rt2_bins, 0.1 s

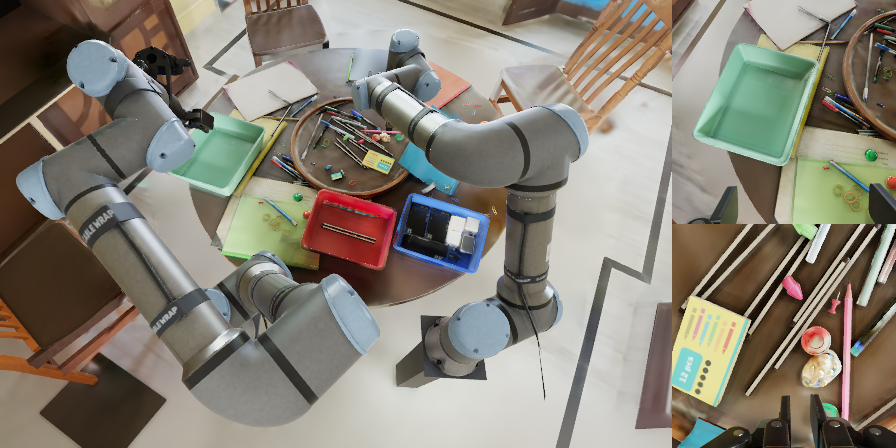R 684 -134 92, 0 0 -100, 100 -3 0, 17. L 366 361 393, 46 0 -89, -1 -100 -1, 87. Camera -200 7 1017, 48 2 -88, 5 -100 1

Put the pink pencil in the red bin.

0 132 126 128 128 128 128 205 128 128 128 128 128 128 0
